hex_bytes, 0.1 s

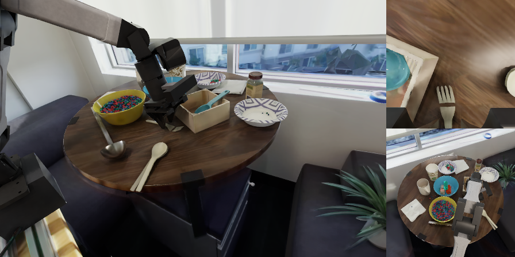R -116 314 487, 26 96 -8, -59 9 -80, 33. Camera 335, -6 58 81, 100 10 0

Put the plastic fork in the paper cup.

8098007EE80A80E8028F7
